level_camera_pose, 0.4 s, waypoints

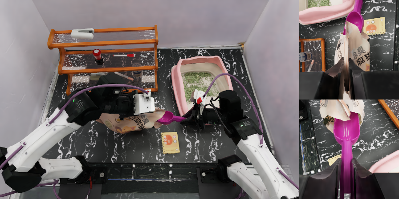R 129 734 344, -90 36 26, 31 8 95, 20. L -39 644 343, 74 62 25, 4 34 -94, 7. Camera 934, -1 86 51, 100 1 0
R532684336410536526531508595020 L490661336574562525504534406007

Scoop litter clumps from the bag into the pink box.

R532682336409535524528507596000 L490662336573563525504533406000
